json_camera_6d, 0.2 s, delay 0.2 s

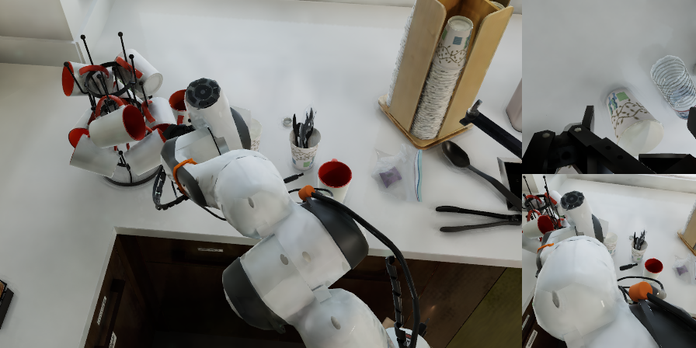R -105 -67 1381, 3 26 96, -63 -74 22, 88. Camera 1245, 0 -60 -80
{"arm": {"position": [-0.105, -0.067, 1.381], "rotation": [-0.772, 0.617, -0.149, -0.635, -0.741, 0.220], "gripper": 0.088}}

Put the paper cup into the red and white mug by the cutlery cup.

{"arm": {"position": [-0.086, -0.073, 1.428], "rotation": [-0.558, 0.818, 0.137, -0.791, -0.575, 0.210], "gripper": 0.088}}
